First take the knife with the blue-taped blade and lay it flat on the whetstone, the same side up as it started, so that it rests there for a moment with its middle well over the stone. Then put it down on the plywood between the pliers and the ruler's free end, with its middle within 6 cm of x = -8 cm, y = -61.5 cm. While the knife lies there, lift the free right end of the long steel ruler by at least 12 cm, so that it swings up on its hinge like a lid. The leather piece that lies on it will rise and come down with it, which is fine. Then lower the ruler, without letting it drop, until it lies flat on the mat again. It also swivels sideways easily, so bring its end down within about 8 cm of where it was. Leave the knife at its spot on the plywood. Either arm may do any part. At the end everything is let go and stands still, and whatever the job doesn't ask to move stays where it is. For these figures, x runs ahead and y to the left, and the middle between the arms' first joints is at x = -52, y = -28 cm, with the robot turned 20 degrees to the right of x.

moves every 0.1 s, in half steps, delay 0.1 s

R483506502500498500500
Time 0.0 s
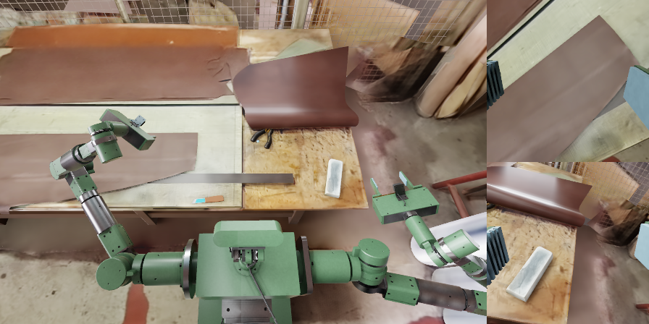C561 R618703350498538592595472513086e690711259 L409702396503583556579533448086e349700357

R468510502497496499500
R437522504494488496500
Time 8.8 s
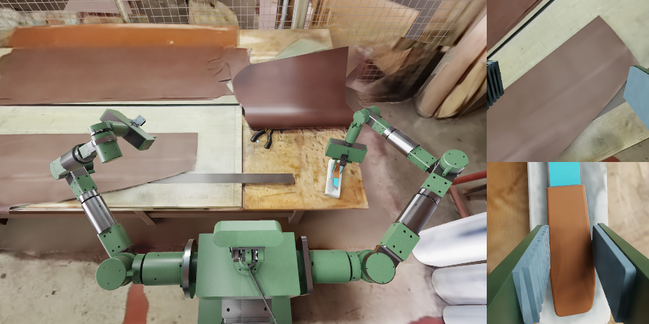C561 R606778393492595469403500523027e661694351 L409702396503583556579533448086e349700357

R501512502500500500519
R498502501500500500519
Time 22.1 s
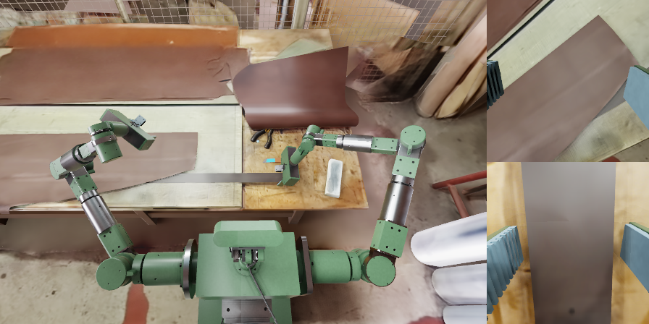C561 R542785388476597500499500600066e631678365 L409702396503583556579533448086e349700357

R500484500
R500468500
R502436504501500502500
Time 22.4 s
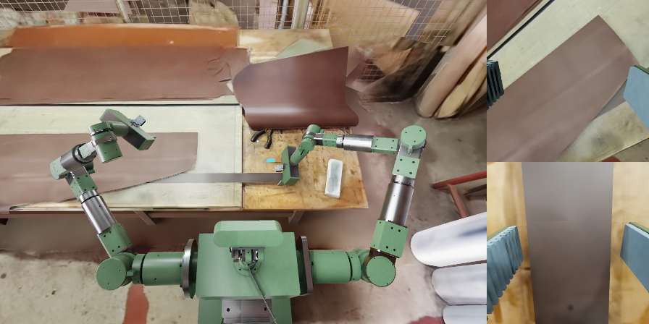C561 R542782388476597500499499600066e632677364 L409702396503583556579533448086e349700357

R504410507500500504500
R514398529500500509511
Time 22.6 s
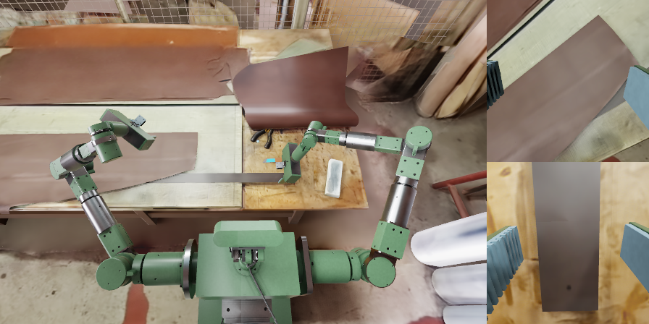C561 R542773389475597500499500600066e634674362 L409702396503583556579533448086e349700357

R524394549502502513511
R529404555501502511510
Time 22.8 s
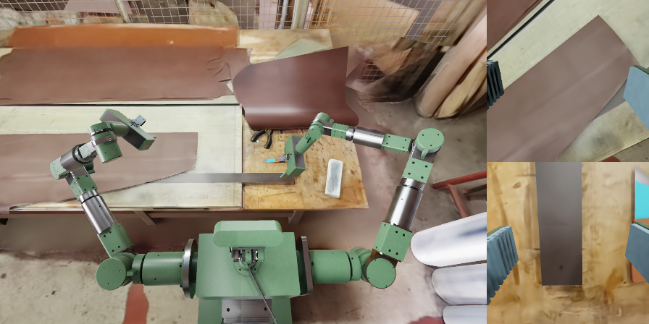C561 R545762394471596501499499600077e638672359 L409702396503583556579533448086e349700357

R525416552500500509506
R518440538499500507500
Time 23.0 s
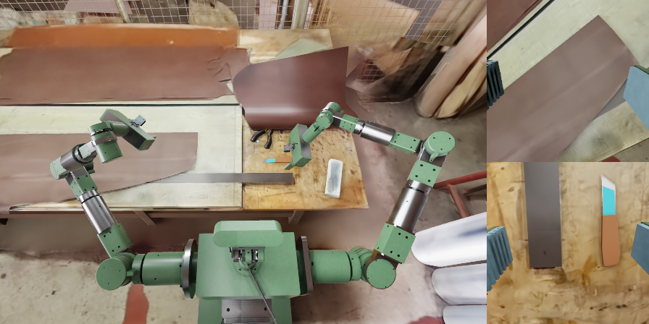C561 R547753399468595500499499600083e641672357 L409702396503583556579533448086e349700357

R512460525
R506482513
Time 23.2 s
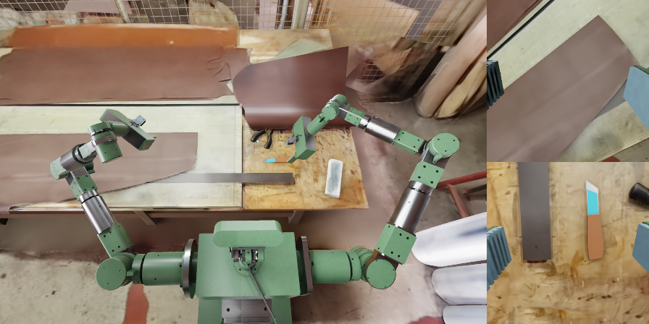C561 R549750402466594500499499600083e642671356 L409702396503583556579533448086e349700357

R501496502
hold
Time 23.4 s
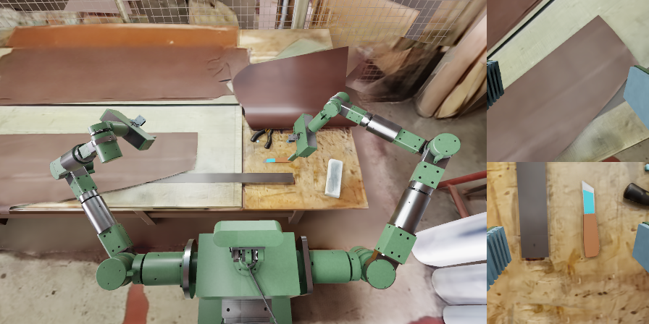C561 R549748403466594500499499600083e642671356 L409702396503583556579533448086e349700357

hold
hold
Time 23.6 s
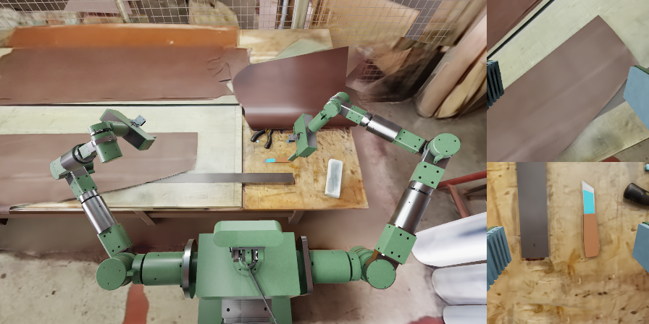C561 R549748403466594500499499600083e642671356 L409702396503583556579533448086e349700357

hold
hold
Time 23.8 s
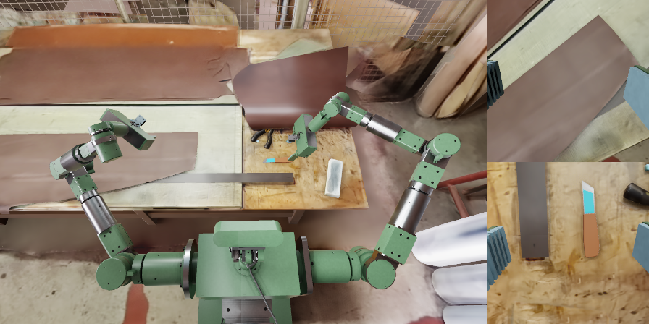C561 R549748403466594500499499600083e642671356 L409702396503583556579533448086e349700357

hold
hold
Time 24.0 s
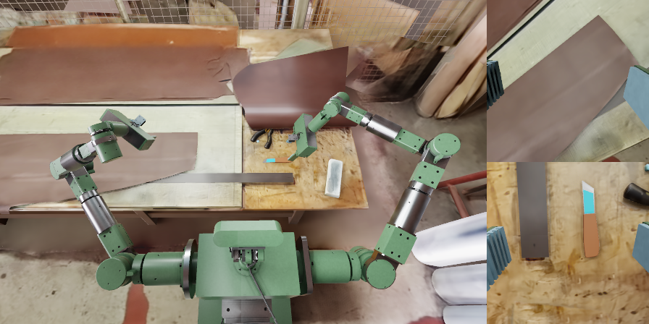C561 R549748403466594500499499600083e642671356 L409702396503583556579533448086e349700357

hold
hold
